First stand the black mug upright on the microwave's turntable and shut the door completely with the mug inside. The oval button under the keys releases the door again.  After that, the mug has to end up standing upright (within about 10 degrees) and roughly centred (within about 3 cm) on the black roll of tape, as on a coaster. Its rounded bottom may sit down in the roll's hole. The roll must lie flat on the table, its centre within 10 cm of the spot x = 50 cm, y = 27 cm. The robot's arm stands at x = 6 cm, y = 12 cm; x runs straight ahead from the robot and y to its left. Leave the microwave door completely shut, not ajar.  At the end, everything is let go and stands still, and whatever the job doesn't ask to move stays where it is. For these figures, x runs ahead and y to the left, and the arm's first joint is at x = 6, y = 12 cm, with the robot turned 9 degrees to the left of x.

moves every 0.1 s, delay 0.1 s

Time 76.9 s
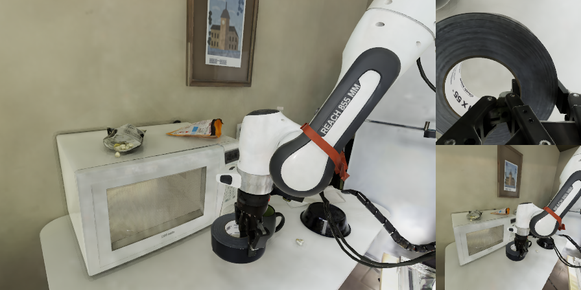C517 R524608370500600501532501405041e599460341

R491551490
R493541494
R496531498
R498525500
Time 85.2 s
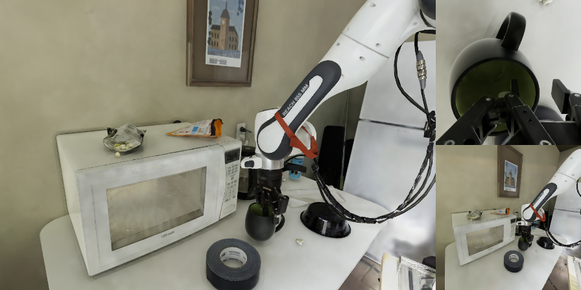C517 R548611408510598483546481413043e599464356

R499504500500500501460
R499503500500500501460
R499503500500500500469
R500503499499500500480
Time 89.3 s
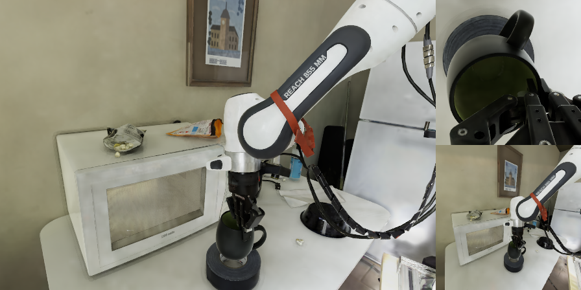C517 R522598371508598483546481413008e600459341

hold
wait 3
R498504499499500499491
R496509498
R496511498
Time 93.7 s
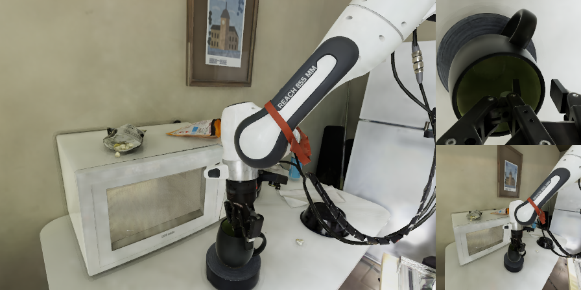C517 R521603371510598482546480413040e597461344

R499456507500500501540
R500445508501500503540
R507437507505500506540
R513433505507500509535
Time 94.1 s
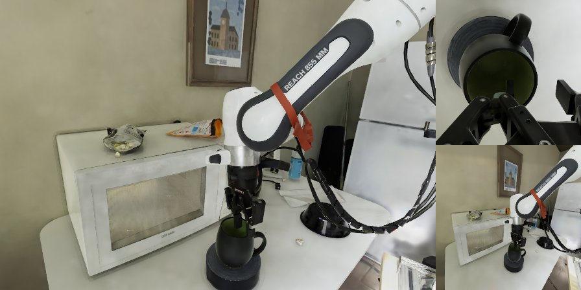C517 R521593373508598484546482413057e603458339

R518438502508500510526
R522445499508500510516
R520458497506500508507
R517468496504500507500
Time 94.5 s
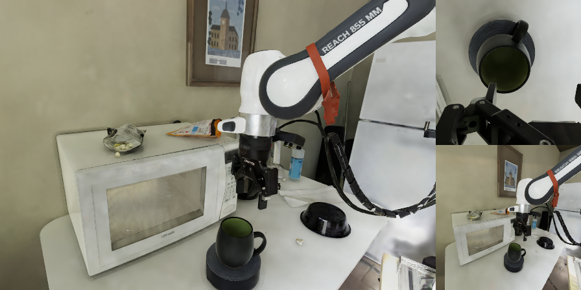C517 R524575375499600494547495412088e618455327

R511481496502500504500
R506491497
R502498497
R499501497
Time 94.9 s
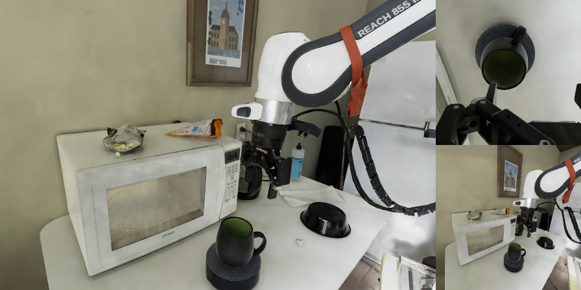C517 R528568375494600499546502411087e627455320

R498501498
R497500499
R497500499
R497500500
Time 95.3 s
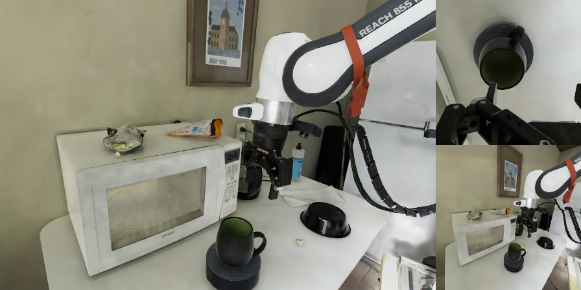C517 R528568374494600498546501411087e627455320

R497500500
R497500500
R497500501
R498500501
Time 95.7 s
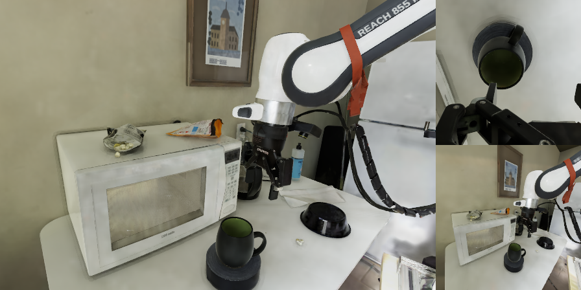C517 R528569374494600497547500411087e627455320

R498500500
R499500500
hold
hold
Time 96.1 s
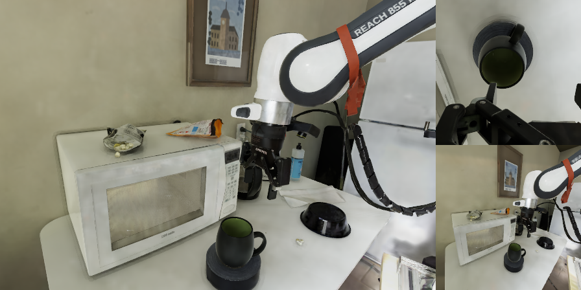C517 R528569374494600497547500411087e626455321

hold
hold
hold
hold
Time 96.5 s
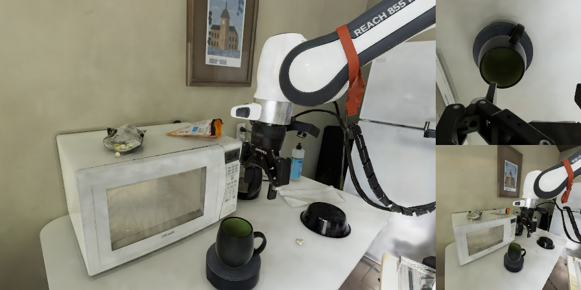C517 R528569374494600497547500411087e626455321

hold
hold
hold
hold
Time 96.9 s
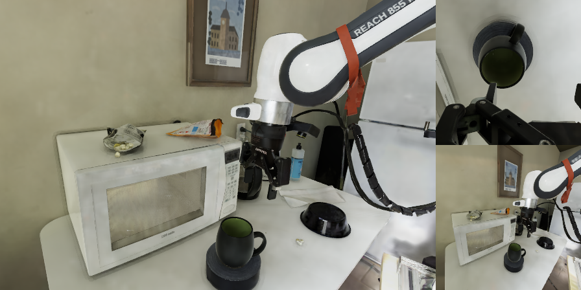C517 R528569374494600497547500411087e626455321

hold
hold
hold
hold
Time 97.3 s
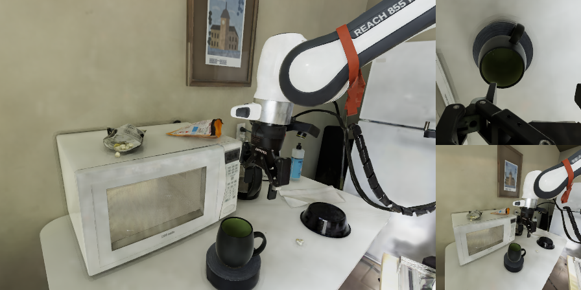C517 R527569374494600497547500412087e626455321

done
